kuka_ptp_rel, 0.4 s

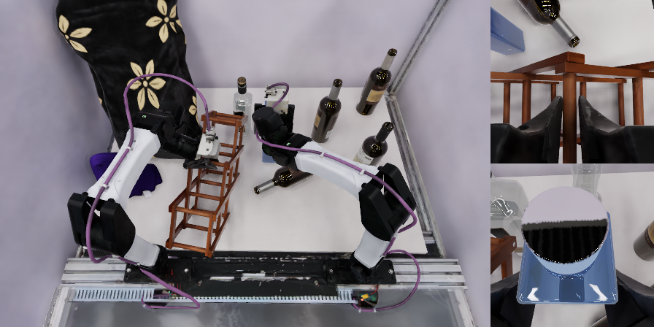R joints 43 101 77 -3 45 20, 423 -49 224, 94 -6 -33, -7 -100 0, 60. L joints -14 87 79 -70 53 86, 261 123 224, -7 -81 -59, -97 20 -16, 12. Camera -160 12 968, 49 3 -87, 1 -100 -3

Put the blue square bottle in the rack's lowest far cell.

R: PTP_REL {A1 0.17, A2 -0.32, A3 -0.62, A4 0.80, A5 0.23, A6 -0.18}
R: GRIP(84.4)
L: GRIP(0.0)
